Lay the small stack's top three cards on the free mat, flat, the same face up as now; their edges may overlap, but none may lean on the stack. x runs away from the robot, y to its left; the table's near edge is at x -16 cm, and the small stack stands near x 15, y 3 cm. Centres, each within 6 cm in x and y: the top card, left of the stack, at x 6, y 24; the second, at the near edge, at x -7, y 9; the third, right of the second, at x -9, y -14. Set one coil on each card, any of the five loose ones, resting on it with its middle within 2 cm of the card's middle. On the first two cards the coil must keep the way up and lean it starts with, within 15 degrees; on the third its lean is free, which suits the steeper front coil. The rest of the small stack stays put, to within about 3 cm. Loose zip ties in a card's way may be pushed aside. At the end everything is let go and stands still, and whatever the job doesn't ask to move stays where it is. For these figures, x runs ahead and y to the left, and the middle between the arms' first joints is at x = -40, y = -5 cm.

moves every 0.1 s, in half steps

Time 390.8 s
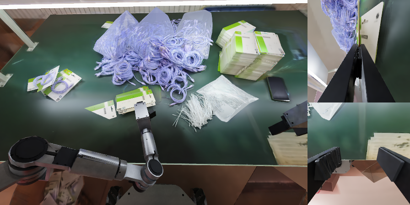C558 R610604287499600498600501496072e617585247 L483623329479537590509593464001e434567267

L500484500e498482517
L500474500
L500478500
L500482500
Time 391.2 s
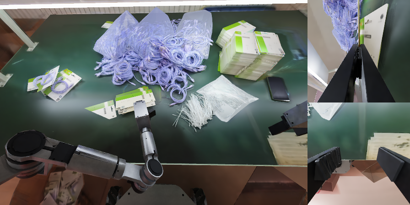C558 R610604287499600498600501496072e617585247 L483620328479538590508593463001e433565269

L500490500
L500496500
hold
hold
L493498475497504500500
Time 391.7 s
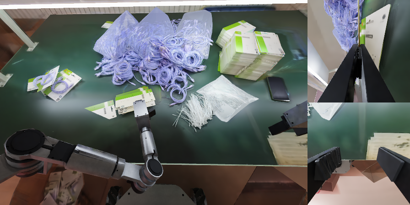C558 R610604287499600498600501496072e617585247 L483618327480538590508593463001e432565270

L486498452496506501500
L474498418494510499500
L465498391493512498500
L464500383490514498500
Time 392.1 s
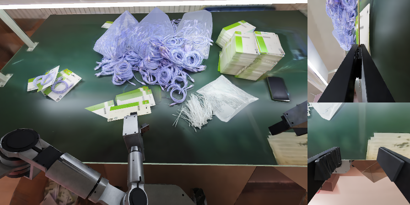C558 R610604287499600498600501496072e617585247 L477617309486541590506591459001e426568270

L464500383489514499500
L466502396492512499500
L473504411493510498500
L482522437494508499500
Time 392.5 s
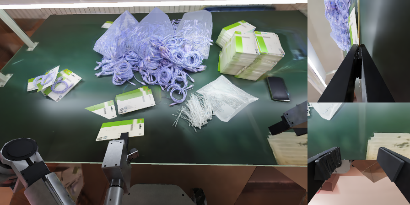C558 R610604287499600498600501496072e617585247 L471617289494546588503589454001e421574267

L487538459496504501500
L492538481
L498534494
L499518498
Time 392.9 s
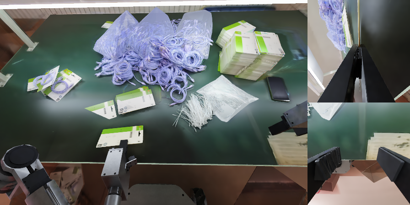C558 R610604287499600498600501496072e617585247 L469625285495548588502588453001e420577264

L499506498
hold
hold
L500498500500500500540
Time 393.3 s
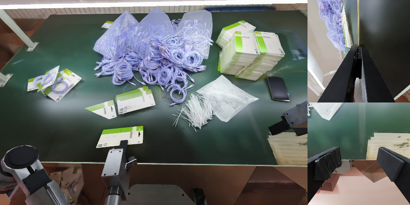C558 R610604287499600498600501496072e617585247 L469625285495548588502588453011e420577264

L500498500502500499540
L498498501500500500540
L500498503500500500532
L501498502500500500516
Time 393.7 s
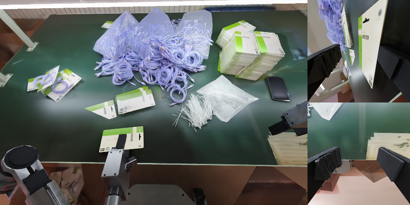C558 R610604287499600498600501496072e617585247 L469625285495548588503588453070e420577264

hold
L501492489
L501486476
L503472485
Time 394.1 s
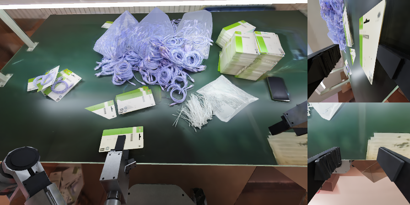C558 R610604287499600498600501496072e617585247 L469623283494547588502588453072e421577263

L506458501
L516470529503496500500
L523488551504494499500
L537496583507490499500
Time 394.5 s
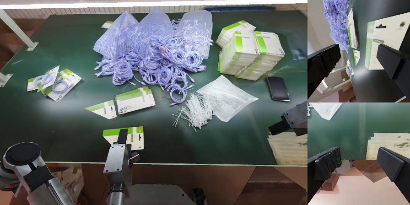C558 R610604287499600498600501496072e617585247 L473618290492546589504589454072e424574265

L547498609508486501500
L552496618510484502500
L552496618510484502500
L542498602508486501500
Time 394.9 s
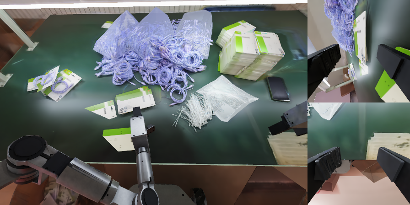C558 R610604287499600498600501496072e617585247 L484619314481540590507592461072e432568267

L532500590507488499500
L513504564504494499500
L499504540
L497504518
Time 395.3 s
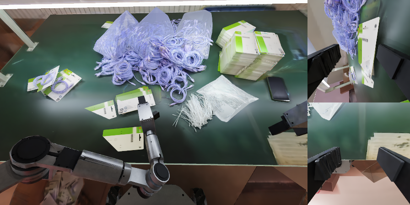C558 R610604287499600498600501496072e617585247 L487620326479538590510592463072e437565266

L498500507
hold
hold
L498514507
L497528515
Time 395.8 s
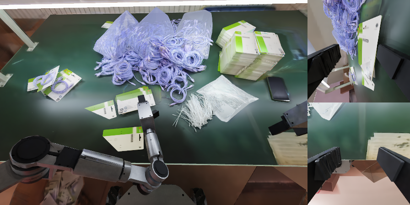C558 R610604287499600498600501496072e617585247 L486622328478538590509593463072e437565266

L494522521
L493514523
L493508523
L494502521
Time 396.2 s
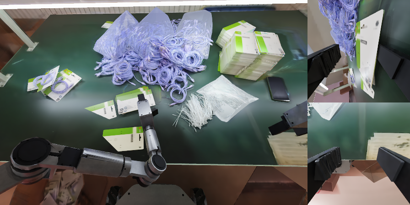C558 R610604287499600498600501496072e617585247 L485625332479538590509592463072e437566265

L497500513
L498498504
hold
hold
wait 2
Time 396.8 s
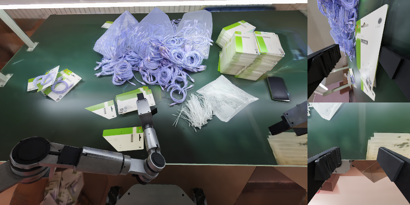C558 R610604287499600498600501496072e617585247 L485625333478538590509592463072e436566266

L500500500500500500460
L500498500500500500460
L500498500500500500460
L500498500500500500464
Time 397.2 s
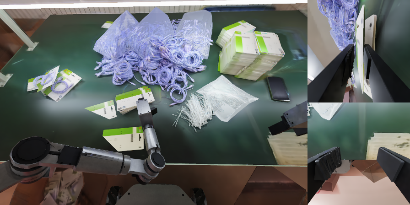C558 R610604287499600498600501496072e617585247 L485625333478538590509593463009e436566266

L500496500500500500483
hold
L500496500
L500494500e506488508
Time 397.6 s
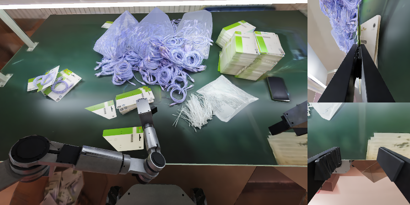C558 R610604287499600498600501496072e617585247 L485623333478538590510593464001e436565267

L500484500e504482512
L501474502
L501476502
L500482500
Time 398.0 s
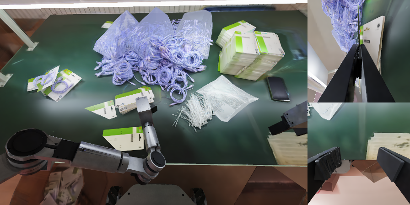C558 R610604287499600498600501496072e617585247 L485620333478538590509592463001e436563269

L500490500
hold
hold
hold
L513498481498506501500
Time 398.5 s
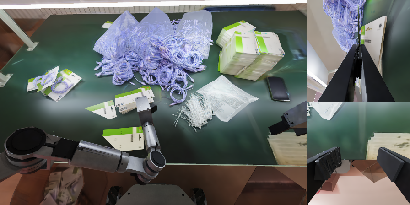C558 R610604287499600498600501496072e617585247 L485619332479538590509592463001e436562270

L528498462498512501500
L549498434497520500500
L564498414494528499500
L571498403493532501500
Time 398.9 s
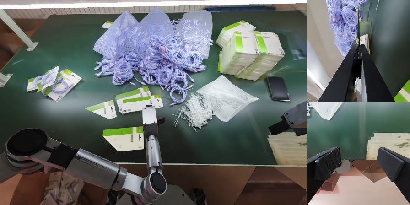C558 R610604287499600498600501496072e617585247 L496618318494541591502591459001e437562269

L571498403496532501500
L572498402496532501500
L571496401494532499500
L570496402494532499500
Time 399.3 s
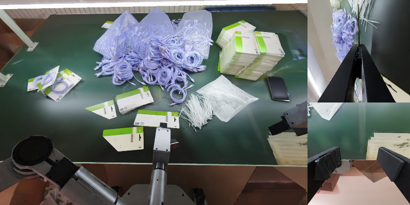C558 R610604287499600498600501496072e617585247 L511618297515544588492590456001e441563265

L569496405494530499500
L559500418496526501500
L550502431496524501500
L532520453497516500500
